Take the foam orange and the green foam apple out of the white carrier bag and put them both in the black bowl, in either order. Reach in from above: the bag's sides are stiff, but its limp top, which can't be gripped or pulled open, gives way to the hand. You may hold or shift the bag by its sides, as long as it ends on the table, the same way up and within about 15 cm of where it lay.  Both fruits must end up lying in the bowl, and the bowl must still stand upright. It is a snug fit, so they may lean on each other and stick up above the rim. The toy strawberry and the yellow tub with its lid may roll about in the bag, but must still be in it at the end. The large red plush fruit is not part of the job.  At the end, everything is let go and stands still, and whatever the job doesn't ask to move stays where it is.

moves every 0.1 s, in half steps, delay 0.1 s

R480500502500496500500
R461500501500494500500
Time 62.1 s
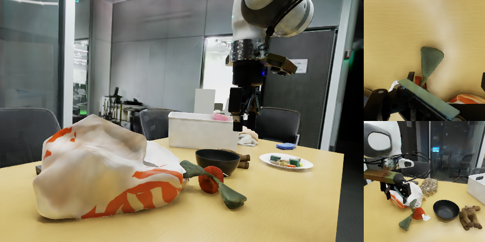C507 R542526401504600495442498419088e619431320

R416498504501482502500
R376496510501474502500
R335496513501460504500
R313498516499450504500
R301500519499440502500
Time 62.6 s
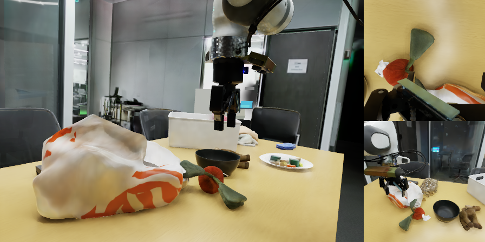C507 R526526400504600498454500411088e612431326

R298500522497436503500
R295500525497432503500
R293498526497432505500
R292504524497430505500
R294512522497430505500
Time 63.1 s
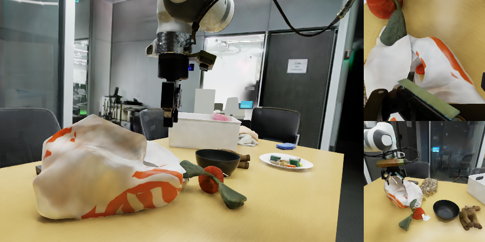C507 R492526401503600500494500400088e589433339

R316538519497436503500
R337564519497444503500
R378592519496462501500
R408608519499476502500
R441598518499488502500
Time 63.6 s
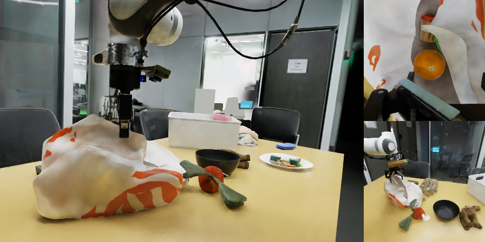C507 R464537402501600500528500404088e568442349

R461582516501492502500
R474550512
R480526510
R484506509
R486494508
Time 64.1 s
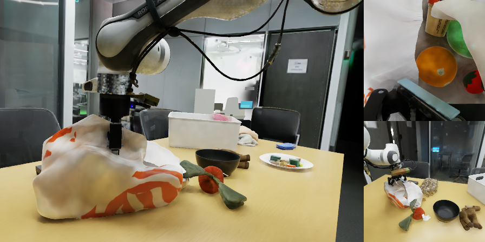C507 R460552403502600499531499405088e561448353

R486492508
R488492508
R488492508
R488492508
R490494507
R492496507
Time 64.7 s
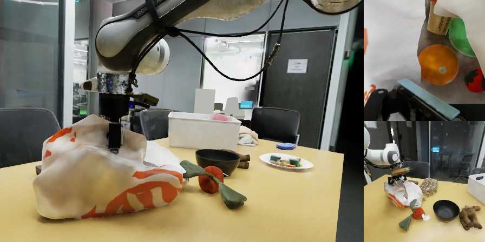C507 R459552403501600500532500405088e560448353

R495500506
R497502503
hold
hold
hold
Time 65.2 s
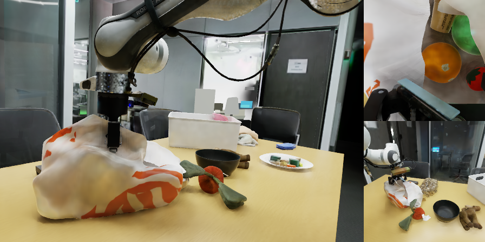C507 R458552404500600500532500405088e560448353

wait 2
R499520498
R499540498
R497568497
R497588497
R501590496
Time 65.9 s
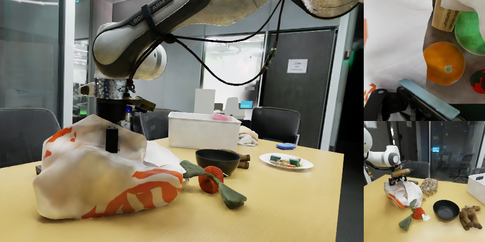C507 R457557404500600500533500406088e558450354

R505582494
R508560493
R509540495
R509522495
R511514495
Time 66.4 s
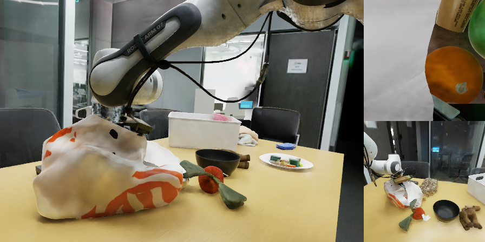C507 R456570404501600500533500406088e554455356

R511510495
R511508495
R511506495
R513506494
R513504494500504500460
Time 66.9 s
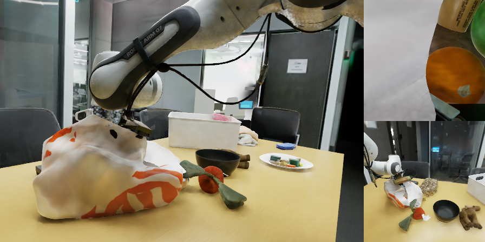C507 R455572404500600500533500406088e553456357

R513504494500504500460
R512502497500504500460
R510498497500504500460
R510496497500504500460
R510496497500502500460
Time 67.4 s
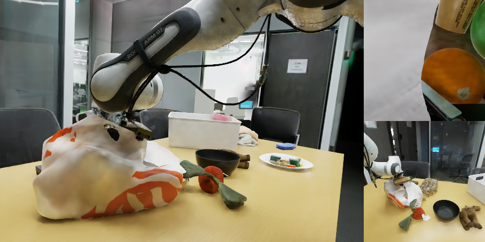C507 R456573404500600500533500405071e553455357

R508496498500502500460
R506496498
R504498499
hold
hold
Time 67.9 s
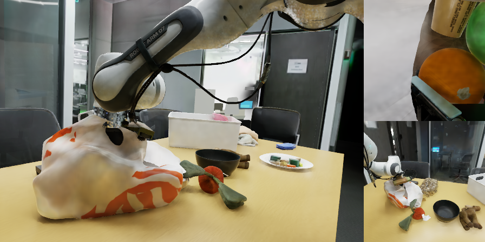C507 R457572403500600500532500405071e554454356

hold
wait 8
R498476501
R498454501
R498404501
R502364499
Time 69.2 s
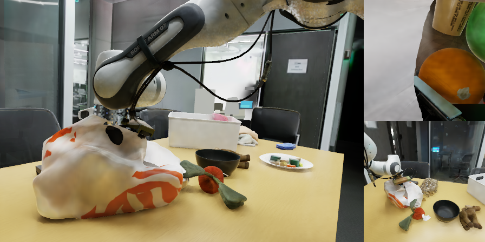C507 R457569404499600501532501405071e555453356

R511326501
R515306502496498495490
R545318526496490495490
R572340552494480495490
R607396585494470495490
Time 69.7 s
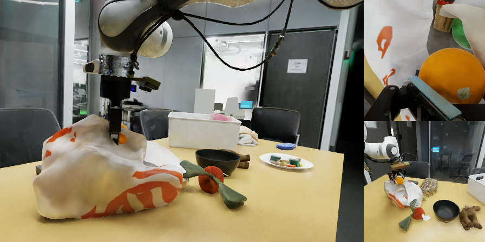C507 R459538407498600503532503405071e564445352

R630442608493462496490
R643482616493458496490
R648506613491456497490
R648514604491454497490
R643510602492450500490
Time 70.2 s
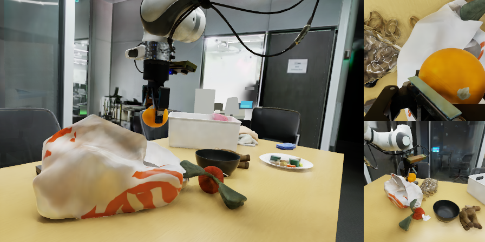C507 R484528431501600503551502414071e575440354

R639508603492450502490
R636504606495450504490
R632506609495452506490
R629506612495452506490
R628508614495454506490
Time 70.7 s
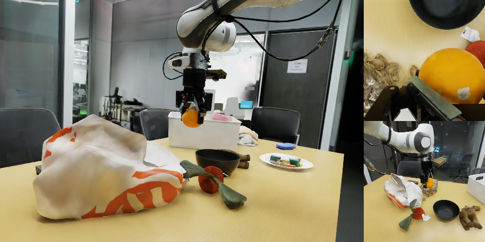C507 R514529454503600501573499432071e582439358

R623510620495456506490
R604538613495460506490
R584564609497464505490
R545586581497474505490
R514594554497484505490
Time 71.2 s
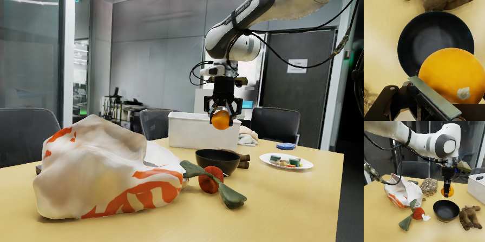C507 R540533473502600501587499450071e586441364

R489576533497490505490
R479554521497492505490
R479528513497492505490
R480512510498494507490
R482502510498494507490
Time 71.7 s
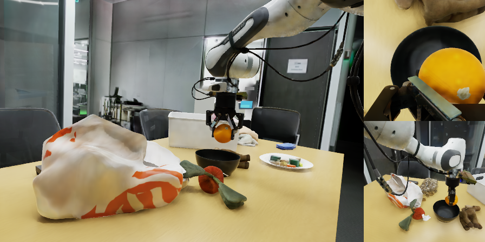C507 R543545478503600500588498453071e584445370

R482502510498494507490
R484502509497494505490
R484502509497496505490
R486502510
R490504509
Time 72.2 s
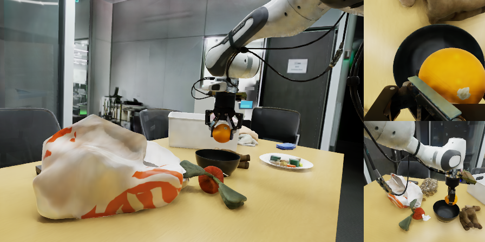C507 R542545478501600500589499454071e584445370

R495504506
R499504502
hold
hold
R503496495
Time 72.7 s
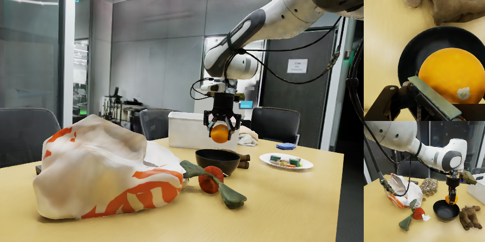C507 R540546479500600500589500455071e584446372

R502496493
R502496493
R500498494
R501498496
hold
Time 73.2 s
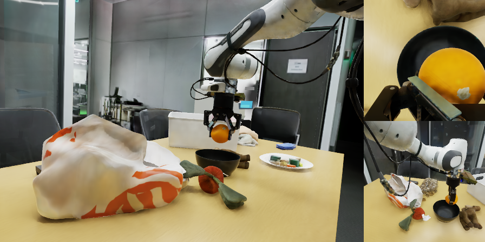C507 R541546479500600499589500455071e583447372

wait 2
R506520500
R511544501
R511576503
R509604503
R506616507
R502616508505498503490
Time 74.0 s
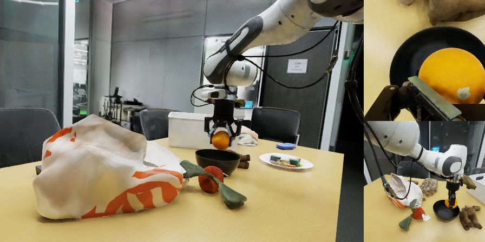C507 R542554478501600497589498455071e582448374

R502592508505498503490
R500568508506498505490
R500544506506498505490
R500530506507498504490
R500522506506500505490
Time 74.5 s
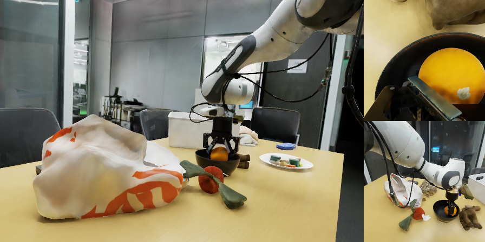C507 R542568479502600497589497455071e580453378

R501518504506500505490
R501516504506500505490
R501514504505500503490
R501514504505498503517
R501512504505498503517
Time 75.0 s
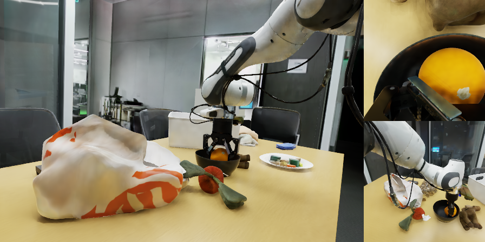C507 R542569479502600498589498455071e580453379

R501512504505498503517
R501512502505500503511
R500508500
R498504499
hold
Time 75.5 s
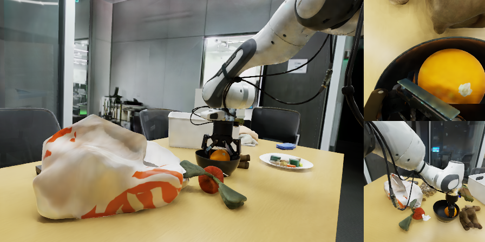C507 R543571480500600500589500455088e580453379

R499496498
R500496500
R502496499
R502496499
R502496499
R502496499
R502496499
R502496499
R502496499
hold
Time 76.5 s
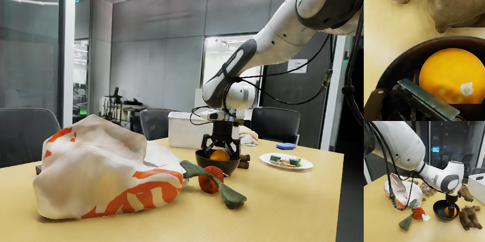C507 R542571480500600500589500455088e580453379

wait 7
R501478498
R501454498
R501402498
R501358496
R495320489
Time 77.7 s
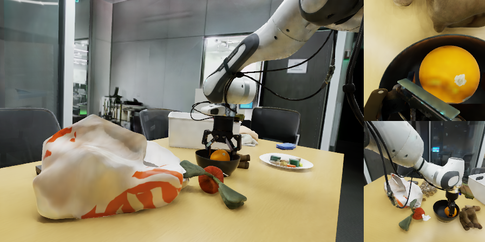C507 R542564480500600501590500456088e582450376

R487302485
R457324448498490501500
R429354415498478499500
R399412378498470499500
R382458356497464497500
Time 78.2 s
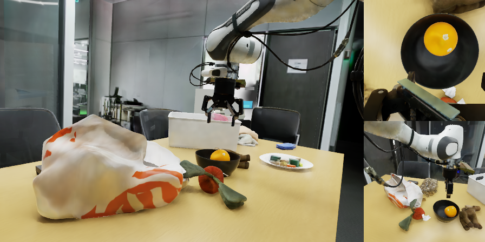C507 R537531472499600501592501461088e587441364

R380490342497460497500
R385504336497458497500
R387504337498458499500
R391500343500456500500
R390496347501456502500
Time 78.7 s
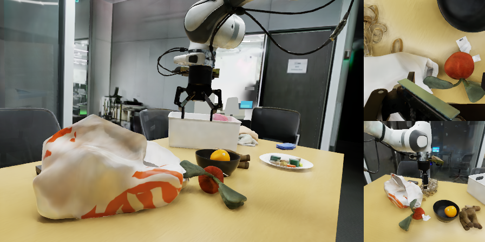C507 R512527442501600499599499486088e587436352

R389496349502454501500
R385498353503454503500
R383502353501454504500
R389528366501456504500
R396554381501458504500
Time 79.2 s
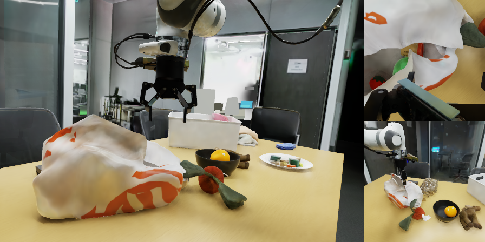C507 R490526410502600500599498514088e585434344

R419592416501470504500
R434620447499480504500
R456628478499488502500
R468622499499494502500
R475590507
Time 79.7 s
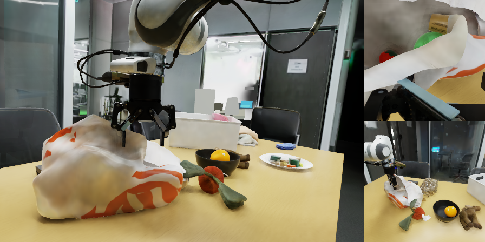C507 R479542394502600501596498530088e580435344

R477560507
R479532508
R479514508
R481508508
R481508508
